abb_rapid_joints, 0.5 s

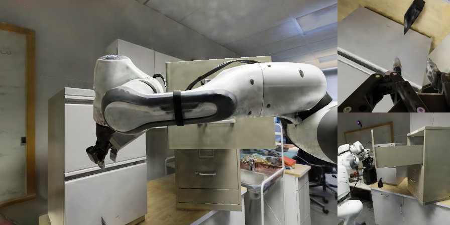R joints 42 12 -5 -78 -25 111 16, 625 349 401, 54 -10 -83, -34 88 -32, 45. Camera 46 515 552, 80 -60 3, -60 -80 -3
MoveAbsJ [41.8,11.8,-5.1,-77.6,-25.2,110.9,15.9], vmax, fine, tool0;
g_MoveTo 44.8;

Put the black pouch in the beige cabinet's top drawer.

MoveAbsJ [39.8,28.3,-14.6,-78.3,-9.6,124.7,38.9], vmax, fine, tool0;
g_MoveTo 44.4;
